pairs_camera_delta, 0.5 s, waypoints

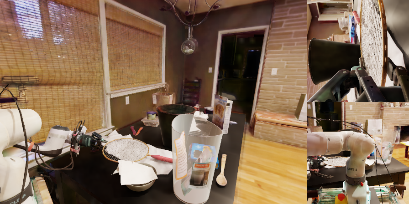R -312 277 972, 98 19 -5, -17 95 24, 39. Camera 553, 0 -98 -22

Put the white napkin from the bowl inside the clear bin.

position x=-13 y=+10 z=-1 rotation rx=+1.3 ry=-2.4 rz=+17.0 grip=+25
